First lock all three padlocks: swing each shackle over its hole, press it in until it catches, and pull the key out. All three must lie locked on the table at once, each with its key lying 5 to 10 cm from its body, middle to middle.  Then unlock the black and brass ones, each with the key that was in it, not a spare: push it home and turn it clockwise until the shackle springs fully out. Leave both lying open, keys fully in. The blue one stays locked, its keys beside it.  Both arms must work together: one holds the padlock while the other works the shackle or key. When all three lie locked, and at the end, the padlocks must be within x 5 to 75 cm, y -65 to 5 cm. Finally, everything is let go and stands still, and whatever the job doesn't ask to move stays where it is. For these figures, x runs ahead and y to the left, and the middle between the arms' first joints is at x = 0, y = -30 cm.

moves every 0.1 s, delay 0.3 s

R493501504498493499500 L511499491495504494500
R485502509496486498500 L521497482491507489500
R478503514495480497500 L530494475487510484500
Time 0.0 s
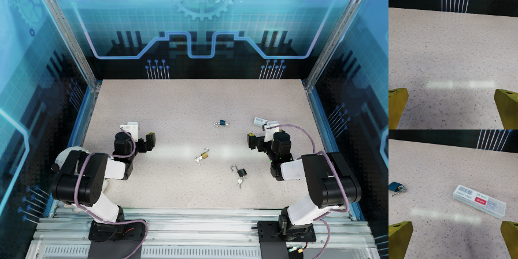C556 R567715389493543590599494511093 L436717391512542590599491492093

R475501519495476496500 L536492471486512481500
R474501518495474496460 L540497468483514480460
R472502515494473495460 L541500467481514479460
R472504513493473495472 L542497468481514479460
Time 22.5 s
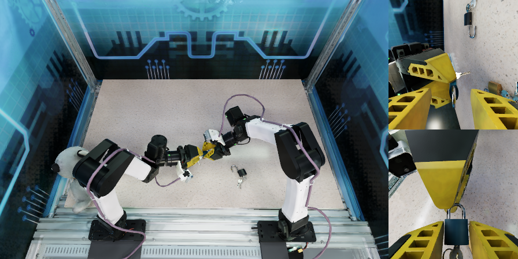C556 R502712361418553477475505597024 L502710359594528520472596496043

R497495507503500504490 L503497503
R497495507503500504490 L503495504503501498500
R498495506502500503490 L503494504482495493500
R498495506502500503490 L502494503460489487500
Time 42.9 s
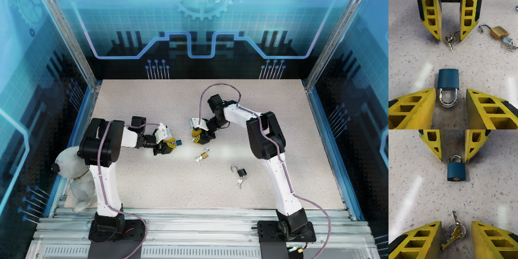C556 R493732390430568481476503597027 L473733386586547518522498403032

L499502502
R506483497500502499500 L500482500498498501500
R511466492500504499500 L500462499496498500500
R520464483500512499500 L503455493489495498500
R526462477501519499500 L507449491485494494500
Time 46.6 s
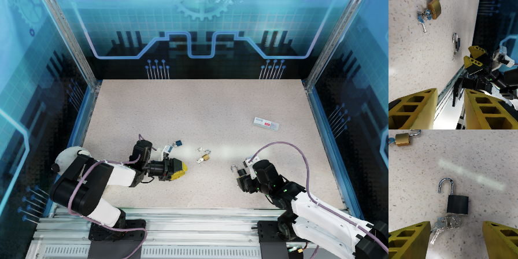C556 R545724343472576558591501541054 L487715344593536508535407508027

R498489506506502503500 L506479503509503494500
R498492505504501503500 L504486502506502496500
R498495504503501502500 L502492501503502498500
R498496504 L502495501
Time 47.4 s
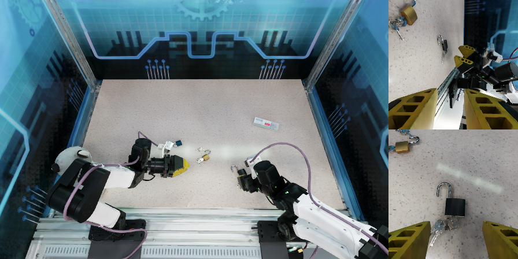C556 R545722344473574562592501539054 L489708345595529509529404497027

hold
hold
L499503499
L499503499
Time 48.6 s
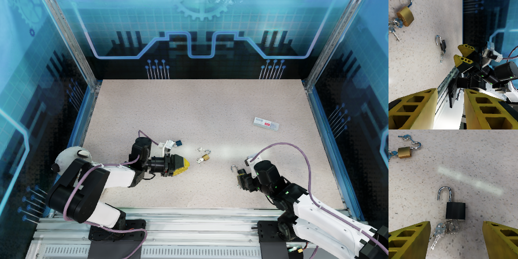C556 R545721344472572564592501539054 L490707345596528509529404496027

R497510506499502500500
R495517511500504500500
R495517512500504500500
R496513514502506501500
R494503518505506503500
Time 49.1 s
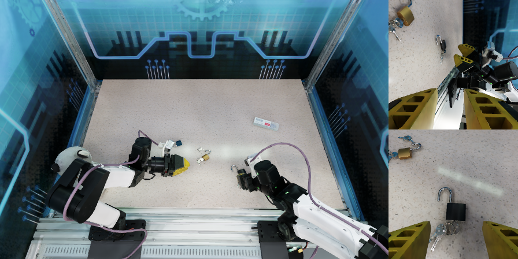C556 R544722345472572563592501539054 L490707345596528509529404496027

R493501519506506503500
R495503516505506503500
R496502513504505502500
R498499510504504502500
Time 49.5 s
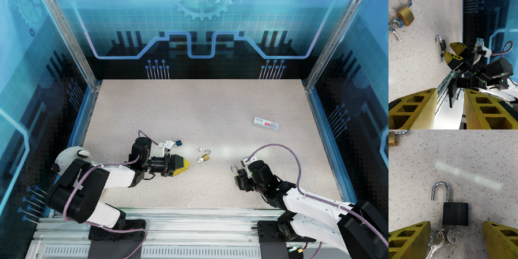C556 R544729346476575561593501536054 L490707345596528509529404496027

R499500508503503502500
R500502506503503501500
R501507504502503500500
R501507503
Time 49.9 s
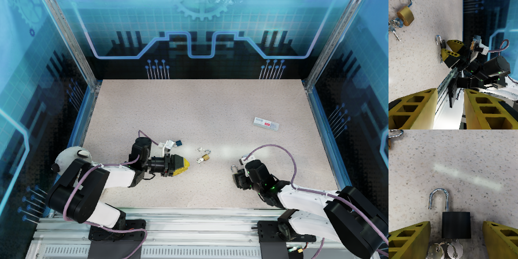C556 R543731350477574563594501534054 L490707345596528509529404496027

R501503504502503500500
R501501503
R502501502
R502501501
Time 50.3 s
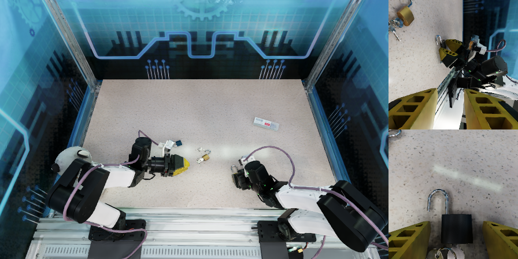C556 R542733350477573564594501533054 L490707345596528509529404496027

R502501501
R502501501
R502501501
R502501501
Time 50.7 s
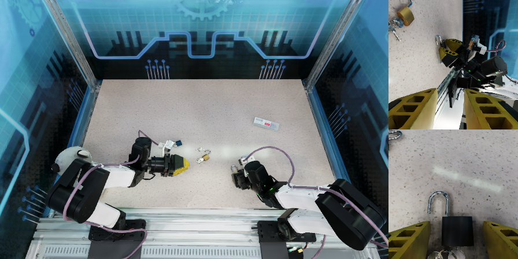C556 R542733351476572565595501533054 L490707345596528509529404496027

R502501500
hold
hold
hold
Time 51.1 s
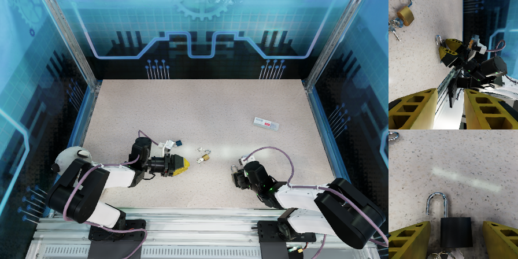C556 R542733351478572566595501531054 L490707345596528509529404496027

hold
R500502499
R500503499
R501503499499499500460
R501503499499499500460
R501503498499499500465
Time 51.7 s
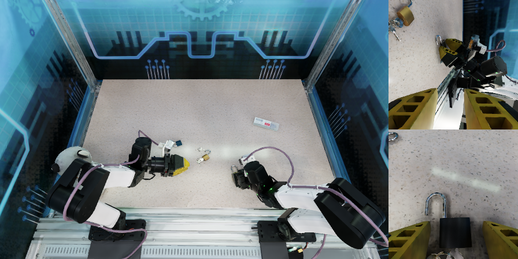C556 R543733351478572566595501531054 L490707345596528509529404496027

R500503498499499500470
R500503497498499500470
R500503498498499499470
R500488497499497500490 L501500500
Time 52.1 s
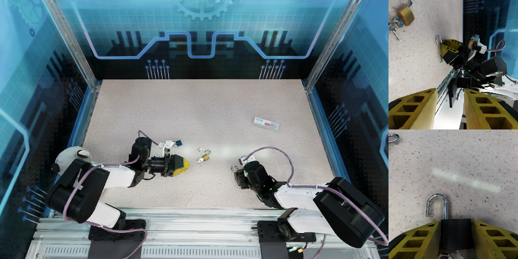C556 R542733351478571567595501530032 L490707345596528509529404496027

R500473497499495500490 L502501500
R500467498499495500490 L502501500
R495464502501489502490 L504501501500500499500
R492467503501482502490 L505501501
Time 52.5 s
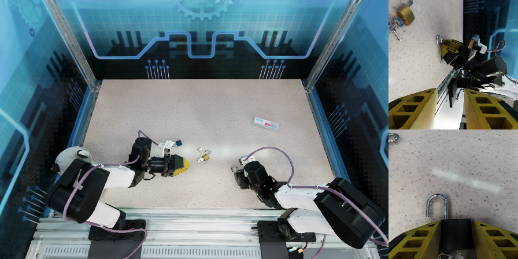C556 R543732351477572566595501531032 L489707345596528509529404496027

R488470501501476503490 L506501501
R480468500503472504490 L506503501
R469467500505469506490 L506504502499498499500
R464468500507468507490 L505505503
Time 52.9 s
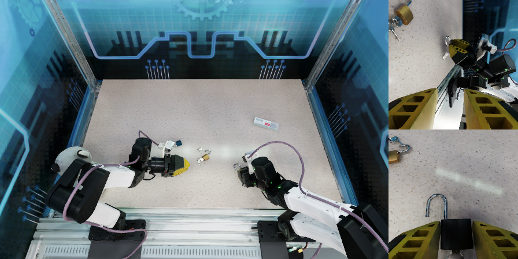C556 R545725350472572564593502537032 L490706345596528508528404496027

R462471501507469508490 L505504504
R462474503508469508490 L506503505
R462473504509470509490 L506503505
R461469508511470511490 L506504504
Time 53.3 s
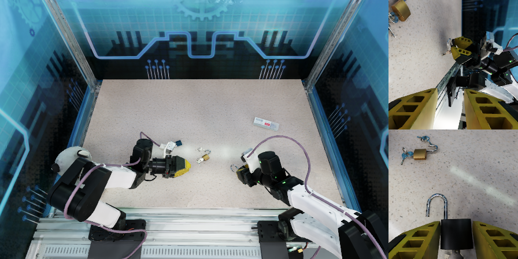C556 R541722349458571556583505556032 L491707344596527507527404496027

R459465511513470513490 L506504505500498499500
R458464513514470513490 L506504505
R459464511514470514490 L506505504
R460465510514470514490 L506503504
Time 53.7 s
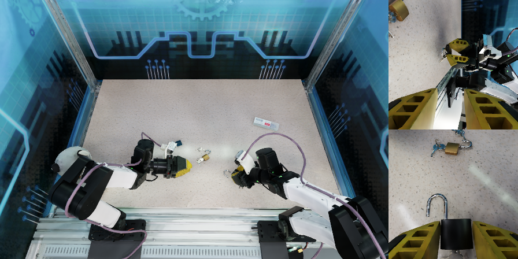C556 R532723346442572538563511577032 L492707344596527508527404496027

R460466509513470514490 L506503504
R461468508513470514490 L505503505500497499500
R463469506512471513490 L505504505499497499500
R466471503511473513490 L505504505
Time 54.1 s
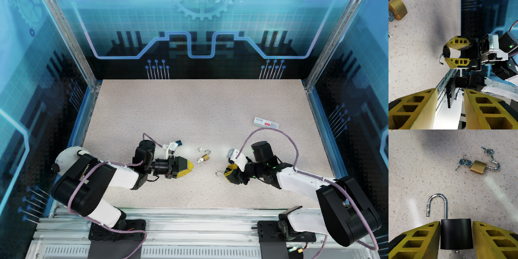C556 R524721346429566524541512590032 L493707344596526507526404496027

R471473501510476512490 L505503505
R478477498507482510490 L504502504
R481480496504484508490 L504503504
R482481496503485507490 L504503504
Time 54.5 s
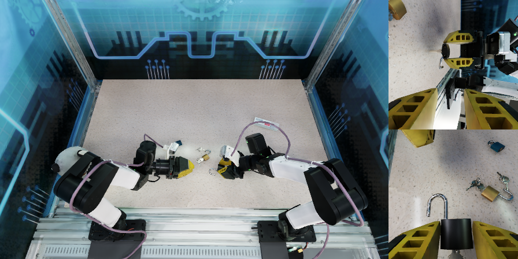C556 R516718349421560511520508598032 L494708344596525508526403497027

R481482497502485507490 L504504504
R481482496502485507490 L503504504
R482483494501485507490 L503504505
R484484494501487507490 L503504504
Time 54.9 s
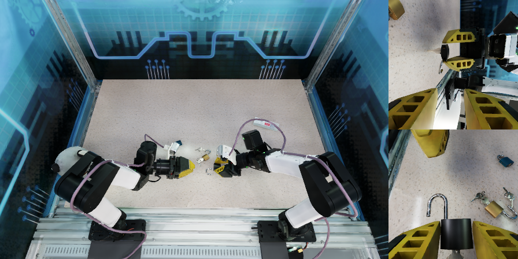C556 R513717349418557505508504600032 L495708343597525508525403497027

R488484494500490506490 L503504504
R490485495500492505490 L502502504
R491484496499494505490 L501500503
R491484497499494505490 L501499502
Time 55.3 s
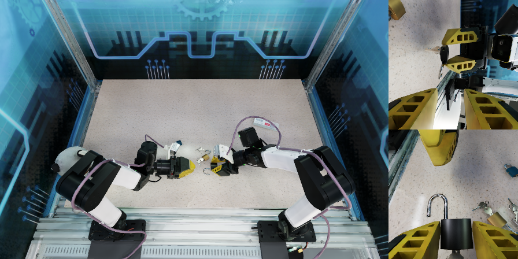C556 R510717349417555498500502600032 L495709344596525508526403497027

R491484497499495505490
R493487497499495505490
R496492496499497503490
R499497497
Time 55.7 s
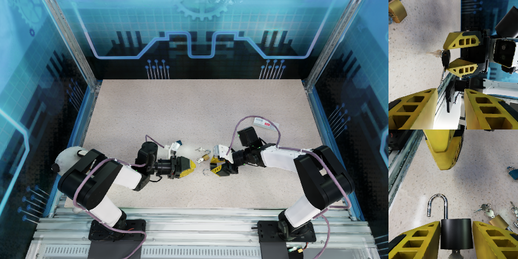C556 R509715348416555496497502600032 L496709345596525510525403497027

hold
hold
hold
hold
